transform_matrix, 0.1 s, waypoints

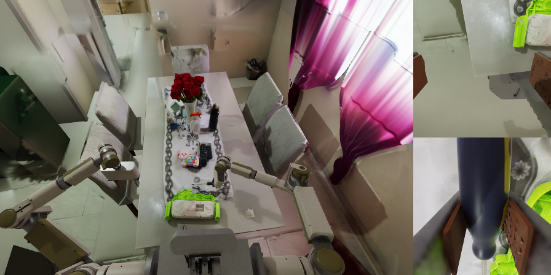R 551 -77 73, 1 19 -98, -100 1 0, 26. L 411 368 376, -1 -1 -100, -2 -100 1, 84. Camera -73 -2 1302, 64 -2 -77, -4 -100 0
right matrix: -0.011 -1.000 0.006 0.551 -0.981 0.012 0.194 -0.077 -0.194 -0.003 -0.981 0.073; gripper: 0.026
left matrix: 1.000 -0.018 -0.006 0.411 -0.018 -1.000 -0.011 0.368 -0.006 0.011 -1.000 0.376; gripper: 0.084

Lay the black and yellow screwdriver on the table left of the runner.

right matrix: 0.177 -0.984 -0.030 0.542 -0.967 -0.179 0.182 -0.066 -0.185 -0.003 -0.983 0.092; gripper: 0.012
left matrix: 1.000 -0.019 -0.008 0.411 -0.019 -1.000 -0.010 0.368 -0.008 0.010 -1.000 0.376
